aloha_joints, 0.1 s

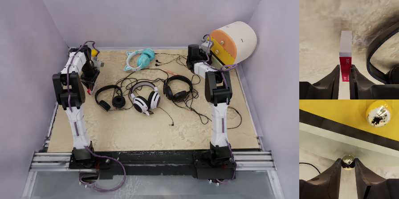R joints 8 139 102 4 58 12, 587 -364 71, 54 -78 -30, -74 -62 28, 21. L joints 5 131 112 -71 0 23, 409 353 51, -1 0 -100, -32 -95 1, 14. Camera -161 15 954, 48 0 -88, -1 -100 0
[0.084, 2.287, 1.951, -1.233, -0.002, 0.404, 0.15, 0.138, 2.423, 1.775, 0.071, 1.017, 0.218, 0.23]

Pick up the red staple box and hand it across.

[0.088, 2.173, 2.024, -1.295, 0.058, 0.399, 0.00, 0.231, 2.363, 1.713, -0.076, 1.087, 0.390, 0.00]
